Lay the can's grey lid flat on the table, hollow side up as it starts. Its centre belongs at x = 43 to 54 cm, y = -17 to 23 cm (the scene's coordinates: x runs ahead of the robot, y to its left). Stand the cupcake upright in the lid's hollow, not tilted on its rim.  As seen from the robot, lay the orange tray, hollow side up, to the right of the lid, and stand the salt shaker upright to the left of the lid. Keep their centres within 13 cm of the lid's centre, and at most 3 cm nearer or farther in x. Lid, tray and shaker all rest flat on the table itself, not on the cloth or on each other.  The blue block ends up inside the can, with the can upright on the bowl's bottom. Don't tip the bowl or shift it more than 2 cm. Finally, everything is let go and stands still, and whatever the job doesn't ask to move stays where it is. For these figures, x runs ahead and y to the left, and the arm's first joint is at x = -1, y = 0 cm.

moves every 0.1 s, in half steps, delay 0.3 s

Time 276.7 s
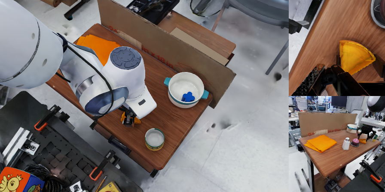C564 R489697326499600500512500599058e428545282

hold
R500500500500502500516
R500500500500502500516
R500500500500500500516
R500500500500500500510
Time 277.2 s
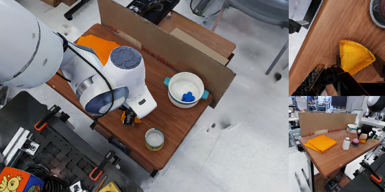C564 R489697327500600500512500599058e428545282

hold
hold
hold
hold
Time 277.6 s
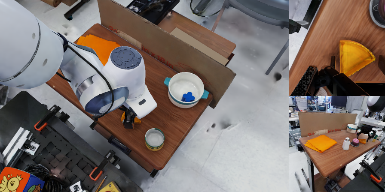C564 R489697327500600500512500599074e428545282

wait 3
R502486500498496500500
R504472501498492500500
R531446509498462502496
R554424514495434503500
R577414514493406505491
R591414515491390504494
R591426513489382506491
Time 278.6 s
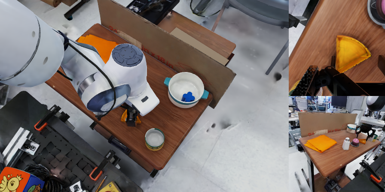C564 R493694329500600501497499600069e429545281

R589440515489378506495
R588454517487376505492
R590466519487376503495
R594476520487374503494
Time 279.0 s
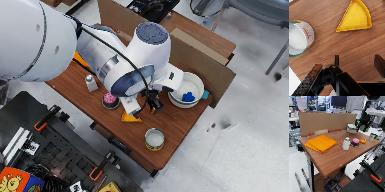C564 R506682333499600499443501582059e432545278

R600480521487374503500
R610482522487376503500
R620484524487376503500
R616498523487394501500
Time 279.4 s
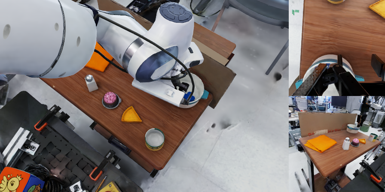C564 R519676337500600495405502531051e439550277

R608514521487410501500
R577528512489442502500
R548536506490464500500
R527528500492482500500
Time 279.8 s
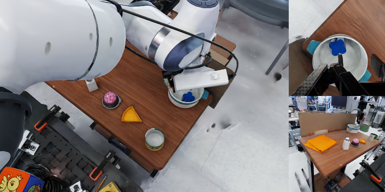C564 R535673340503600494403501474051e446558278

R513514497492490498500
R507500495492494498500
R506494493492496498500
R504494493492496498500
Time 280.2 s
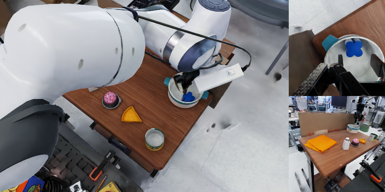C564 R540679342503600493408500461051e451564279

R504496491492498498500
R502498492494498499500
R501500494
hold
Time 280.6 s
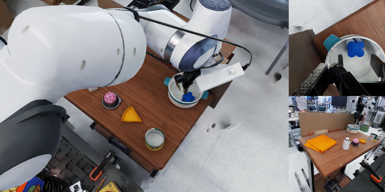C564 R540678342503600492409500459051e451565279

hold
hold
hold
hold
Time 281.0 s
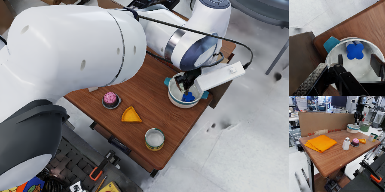C564 R541678341504599490409499459051e451565279

R497508503
R495518505500498500500
R495528505
R495532505500494498500
R499526506
R503520507
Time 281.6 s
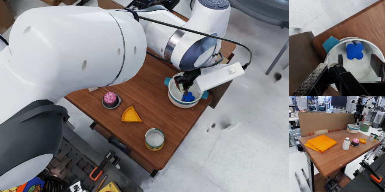C564 R540680341503599490409499458051e452566279

R503510505
R505504505
R505502505
R505502505
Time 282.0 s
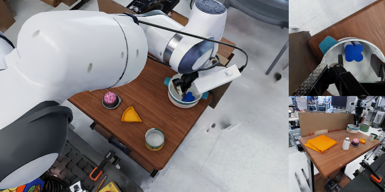C564 R539683341503599489410498457051e452567280

R505502505
R503502503
R500514500
R499524496
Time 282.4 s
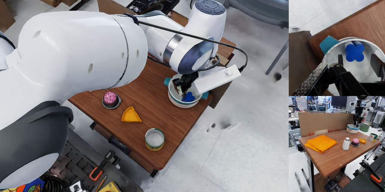C564 R540683342504599490410499457051e452568280

R497534493
R498540491
R500534490
R500526490
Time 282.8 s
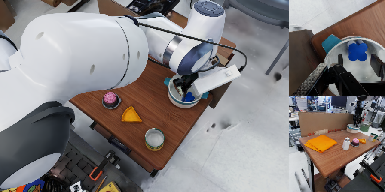C564 R540686342504599491410500457051e453569280

R502516492
R502508492
R501502494
R501500494
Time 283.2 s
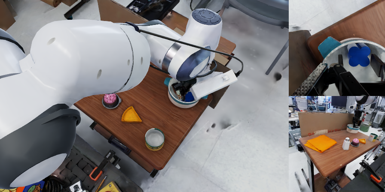C564 R540691342504600491410500456051e454571281

R501500494
R501500494
R501500494
hold
R498500498498500500460
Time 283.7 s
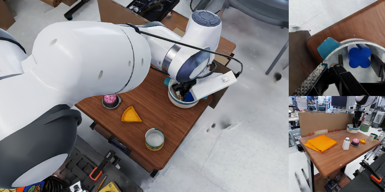C564 R540691341504599491410500457051e454571281

R498500500498500500460
R498500500500500502460
R498500500500500502462
R498500500500500502464
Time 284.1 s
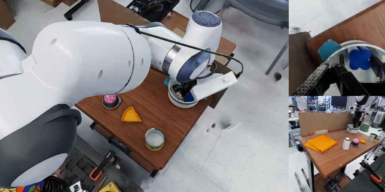C564 R540691341505599490410500456038e454571281

R498500500500500502464
R498500500500500502464
hold
hold
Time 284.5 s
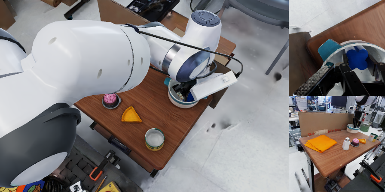C564 R540691341505599490410500456036e454571281

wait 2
R498484500
R498470502
R496432507
R496396511
R482380500
R468378487
R432398444
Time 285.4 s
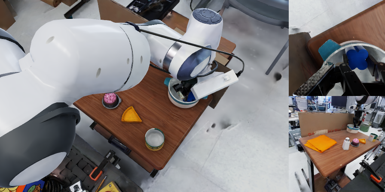C564 R541687341504599489410499456036e453569280

R398418404503504503490
R371442368503504503490
R356454350506506501490
R353470348506504499490
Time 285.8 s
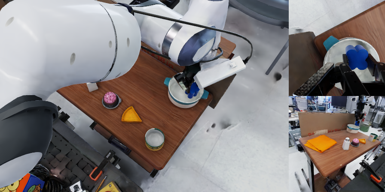C564 R537672337505599488410499456036e447558276

R352480352506504499490
R372498374507504497490
R393510397509504498490
R428516435509502496490
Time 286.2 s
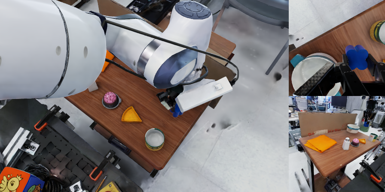C564 R521669316503599487409497458036e436543266

R457518464507502495490
R479506485507500495490
R492496498507500495490
R500488502507500495490
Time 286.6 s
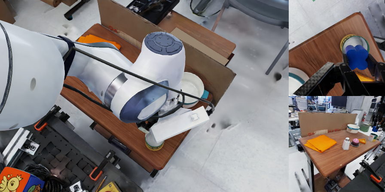C564 R508673303502599487409496459036e429536260

R502486502508500493490
R502486502505502495490
R502486502505502495490
R500486500505502495490
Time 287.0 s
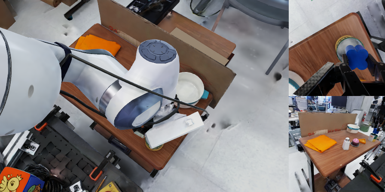C564 R507674303502599488409497459036e428535260

R498488500
R496494499
R496498499
hold
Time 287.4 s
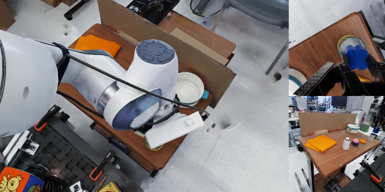C564 R508672303504599490409500459036e427535259

hold
R502502502
R503502503
R503502503
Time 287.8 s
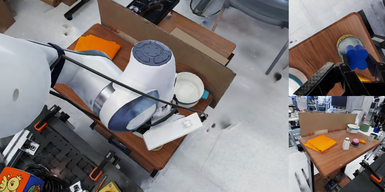C564 R507672302505599490408500460036e426534259

R503502503
R503502503
R503502503
R503502503
R503502503
R503502503
R503502503
R503502503
R503502503
R503502503
R502502502
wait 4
R500508500
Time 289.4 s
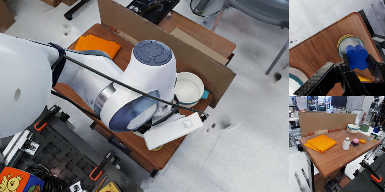C564 R507672303505599490408500460036e426534259

R502516500
R504524501
R506528501
R506522501
R506516499
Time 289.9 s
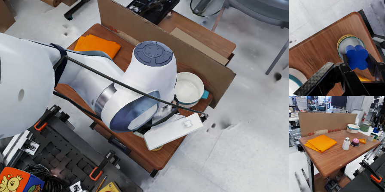C564 R507674303504599490409500460036e427535259

R507508497
R505502495
R505500495
R505500495
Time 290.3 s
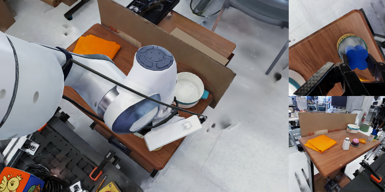C564 R507677303503600491409499459036e429536260

R505500495
R503500495
R501512496
R497522497
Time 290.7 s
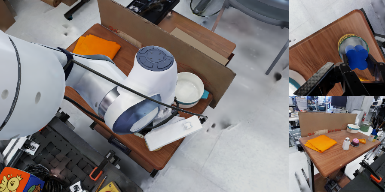C564 R508677303504600491408500460036e430536260

R495532497
R492538498
R492534498
R492528498
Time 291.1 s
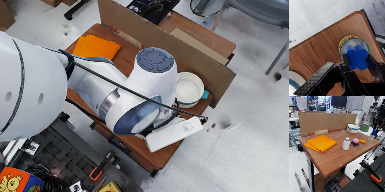C564 R508679303504599491409500459036e431537261

R492518498
R494512499
R494506499498502500514
R494502501498502500510
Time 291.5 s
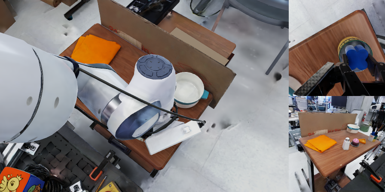C564 R508683302504599491409500459036e433539262

R496500501498502500510
R496500501
R496500499
R496500499
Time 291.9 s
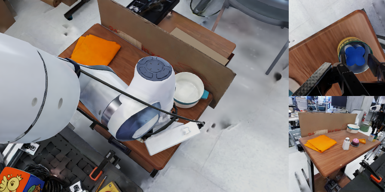C564 R508684303504599491409500459046e434539262

R496500499
R497500497
R497500497
R497500497
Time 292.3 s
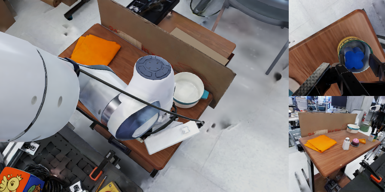C564 R508684303504599490409500460046e434539262

R497500497
R498494498500500500524
R500488500500500500524
R500482500500500500535
R502476500500500500526
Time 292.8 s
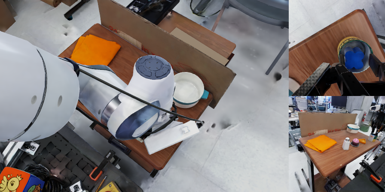C564 R508684303504599490408500460049e433539262

R502476500500500500517
R500478500500500502508
R500480500
R500484500
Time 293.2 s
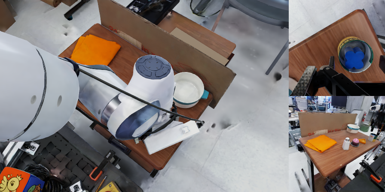C564 R508683303505599490408500460085e433539262

R500484502
R500484502
R500486502
R497490503
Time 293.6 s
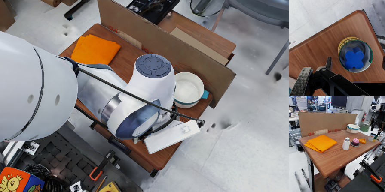C564 R508683302504599490408500460085e433539262

R497494503
R495500503
hold
hold
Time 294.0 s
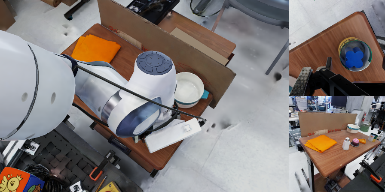C564 R508681303504599489408500460085e432538262

hold
hold
hold
hold
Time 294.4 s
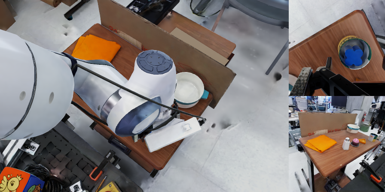C564 R508681303504599490408499460085e432538262

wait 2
R500514500510500502500
R500524498517500506500
R505526497519500506500
R507526497516498503500
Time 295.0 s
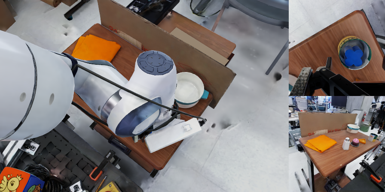C564 R508681303503600491408499460085e432538261

R508520502510498500500
R507514508506498499500
R506510511
R506506510
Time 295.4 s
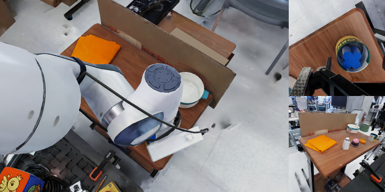C564 R507683301499600498409498460085e434539259

R509516508
R509526506
R507532506
R507534504
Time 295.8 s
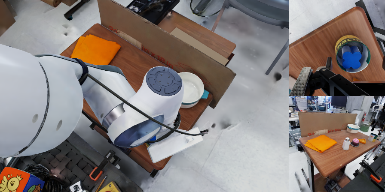C564 R507684302498600499409498459085e435539259

R508528502
R510522502
R512514501
R512508501
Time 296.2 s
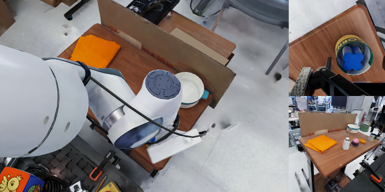C564 R507688303498600500409498459085e437540259

R515506499
R515506499
R513506499
R509506498
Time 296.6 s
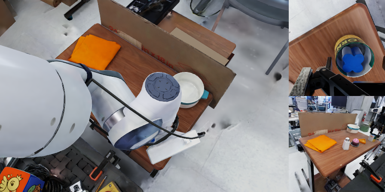C564 R507688303498600500409498459085e438541260

R506504499498500498460
R504502501498500498460
R502500502498500498460
R500498502498500500460
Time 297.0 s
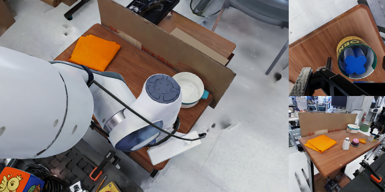C564 R508689302499600500409499459077e438542260

R500498502498502500460
R500498502500502500460
R498498500500502500460
hold
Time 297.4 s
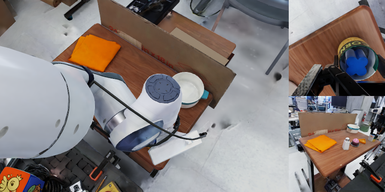C564 R508689303500600500409500459064e438542260

hold
hold
hold
R498484500
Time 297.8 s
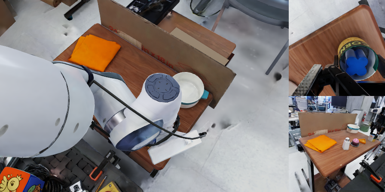C564 R508689303500600500409500459064e438542260

R498468500
R514434521500510500490
R525402544500520500490
R547386584500536502490
R561386617501548504490
R571406644501556504490
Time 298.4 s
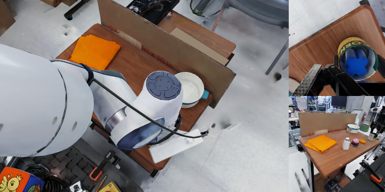C564 R511685304501600500407501463064e437541261

R581430657503562507490
R587464656503560507490
R594490651502558509490
R584520631502546509490
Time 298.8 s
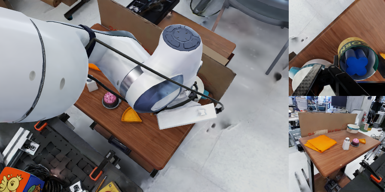C564 R522667322503600499401503488064e436542265

R576536613502536509490
R551546576502524509490
R533546548504514509490
R515532526505508507490
